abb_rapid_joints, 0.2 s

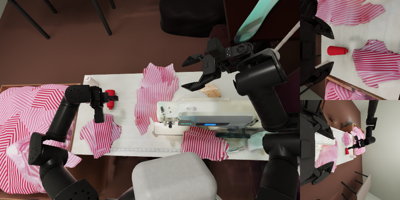R joints -55 -33 28 -105 -15 57 80, 499 -43 396, 4 82 -57, 100 -5 0, 92. L joints -48 55 -43 -79 -63 -64 -62, 496 385 111, 24 13 -96, -12 99 10, 92. Camera 150 -9 1072, 34 13 -93, 3 -99 -13
T_ROB_R: MoveAbsJ [-55.4,-32.9,28.2,-105.2,-14.6,56.9,80.2], vmax, fine, tool0;
T_ROB_R: g_MoveTo 91.8;
T_ROB_L: MoveAbsJ [-47.8,54.7,-43.1,-79.1,-63.1,-64.2,-62.0], vmax, fine, tool0;
T_ROB_L: g_MoveTo 92.4;

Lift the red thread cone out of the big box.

T_ROB_R: g_MoveTo 91.9;
T_ROB_L: MoveAbsJ [-47.6,54.3,-43.2,-78.7,-64.4,-64.2,-60.7], vmax, fine, tool0;
T_ROB_L: g_MoveTo 91.5;
